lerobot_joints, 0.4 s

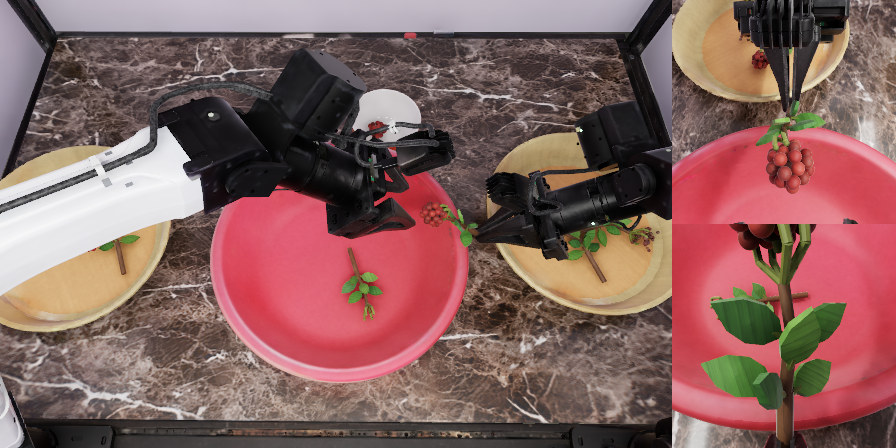R joints 17 94 57 -38 -53 -68, 273 -192 110, -5 81 -58, 100 1 -6, 6. L joints -53 113 101 -34 23 22, 268 -67 204, 5 -75 -66, -100 -8 2, 46. Camera -2 2 706, 44 1 -90, 1 -100 -1
{"right_j1.pos": 16.8, "right_j2.pos": 94.0, "right_j3.pos": 56.7, "right_j4.pos": -37.8, "right_j5.pos": -52.6, "right_j6.pos": -67.7, "right_grip.pos": 7, "left_j1.pos": -53.4, "left_j2.pos": 112.9, "left_j3.pos": 101.4, "left_j4.pos": -34.2, "left_j5.pos": 23.3, "left_j6.pos": 22.1, "left_grip.pos": 49}

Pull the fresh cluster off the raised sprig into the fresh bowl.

{"right_j1.pos": 16.8, "right_j2.pos": 93.8, "right_j3.pos": 56.6, "right_j4.pos": -37.9, "right_j5.pos": -52.2, "right_j6.pos": -67.4, "right_grip.pos": 0, "left_j1.pos": -53.8, "left_j2.pos": 114.0, "left_j3.pos": 101.7, "left_j4.pos": -33.0, "left_j5.pos": 23.2, "left_j6.pos": 14.0, "left_grip.pos": 50}
